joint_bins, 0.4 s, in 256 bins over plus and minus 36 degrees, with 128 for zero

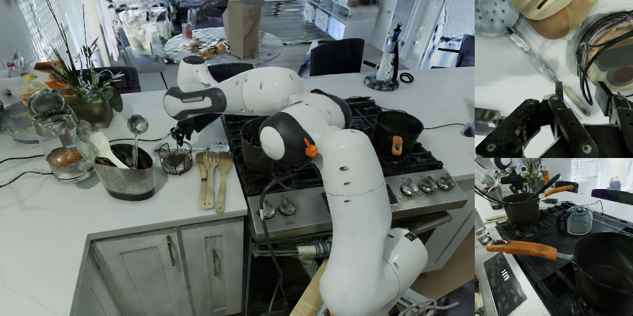R joints -19 32 7 -82 2 129 -20, 755 -172 86, 26 1 -97, -7 100 0, 38. Camera 8 440 758, 49 -61 -63, -78 -62 0

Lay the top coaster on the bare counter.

135 107 128 98 112 144 99 174
